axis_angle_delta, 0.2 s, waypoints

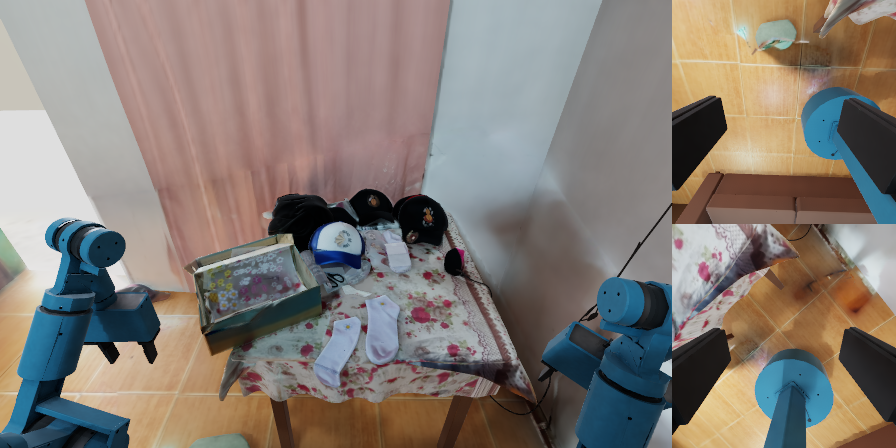R 388 -421 218, 26 0 -97, -66 -73 -17, 72. L 460 427 223, -2 1 -100, 1 -100 -1, 72. Base. Camera 55 -1 803, 84 1 -54, 0 -100 -1

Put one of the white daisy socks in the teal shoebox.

right position: 0.0 0.0 0.0; rotation: 0.19 0.42 0.89 0.1
left position: 0.0 0.0 0.0; rotation: 0.43 -0.31 -0.85 0.1
base: 2.0 -0.5 -0.7
